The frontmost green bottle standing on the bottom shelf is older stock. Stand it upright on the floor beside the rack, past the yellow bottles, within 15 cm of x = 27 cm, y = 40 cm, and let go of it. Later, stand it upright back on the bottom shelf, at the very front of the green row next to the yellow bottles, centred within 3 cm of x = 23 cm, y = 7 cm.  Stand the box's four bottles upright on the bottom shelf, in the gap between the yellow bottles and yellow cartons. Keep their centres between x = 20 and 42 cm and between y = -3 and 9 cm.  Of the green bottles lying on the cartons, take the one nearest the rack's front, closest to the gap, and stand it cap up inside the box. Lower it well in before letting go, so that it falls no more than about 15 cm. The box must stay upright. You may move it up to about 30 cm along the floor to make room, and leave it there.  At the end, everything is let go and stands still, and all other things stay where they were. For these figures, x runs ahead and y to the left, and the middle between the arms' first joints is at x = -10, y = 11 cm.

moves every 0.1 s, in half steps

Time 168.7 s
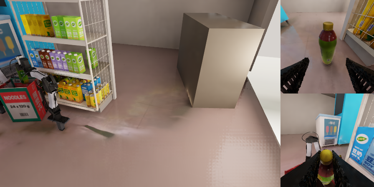C532 R212644610420492559559500581030 L153755700546539580586502450094

R571352493539508551500
R575356494541508552500
R560376490537506545500
R558402491536506541500
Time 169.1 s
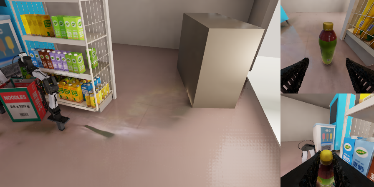C532 R222633612426476562564500577030 L153755700546539580586502450094

R550428491531504534500
R546448492528502531500
R541450496527502527500
R532446488527500527500
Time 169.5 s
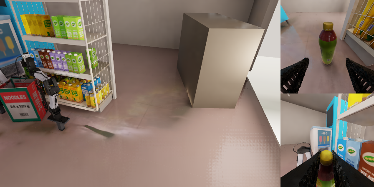C532 R228634615430471566569500573030 L153755700546539580586502450094

R528438481529496527500
R526436475530494529500
R528434477529494527500
R527438479529496527500
